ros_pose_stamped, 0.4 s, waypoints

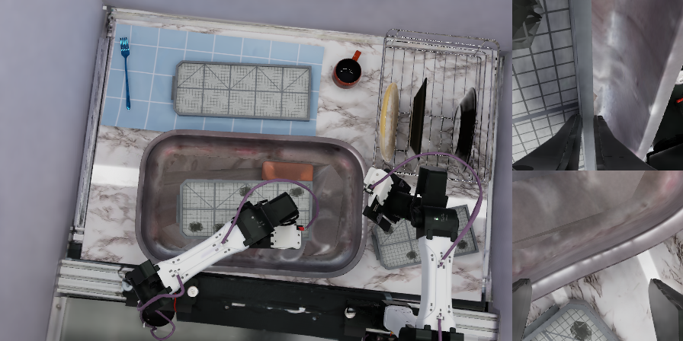R 293 -211 193, 23 65 -72, 93 -36 -3, 69. L 162 93 167, -13 -5 -99, -99 -11 13, 8. Camera 148 55 1505, 14 2 -99, 13 -99 0
right_pose: {position: {x: 0.2925, y: -0.2108, z: 0.1932}, orientation: {x: -0.769, y: -0.519, z: -0.300, w: 0.222}}
right_gripper: {position: 0.0689}
left_pose: {position: {x: 0.1620, y: 0.0934, z: 0.1665}, orientation: {x: 0.744, y: -0.664, z: -0.032, w: 0.060}}
left_gripper: {position: 0.0082}

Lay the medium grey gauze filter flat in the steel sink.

right_pose: {position: {x: 0.2923, y: -0.2106, z: 0.1933}, orientation: {x: -0.771, y: -0.516, z: -0.301, w: 0.220}}
right_gripper: {position: 0.0701}
left_pose: {position: {x: 0.1558, y: 0.0899, z: 0.0854}, orientation: {x: 0.725, y: -0.677, z: -0.072, w: 0.106}}
left_gripper: {position: 0.0000}
